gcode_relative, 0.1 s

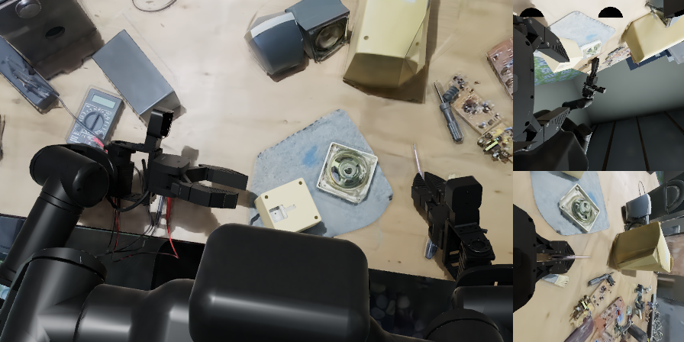R 305 -287 19, 62 19 -76, 30 -95 0, 11. L 217 42 148, -9 -99 4, -41 8 91, 107. Camera 97 16 1103, 17 2 -99, 14 -99 0

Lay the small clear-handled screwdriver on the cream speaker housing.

T1 G91 G1 X0.0 Y0.0 Z0.0 A0.0 B0.0 C0.0 S0.0
T2 G91 G1 X0.0 Y0.0 Z0.0 A0.0 B0.0 C0.0 S107.6
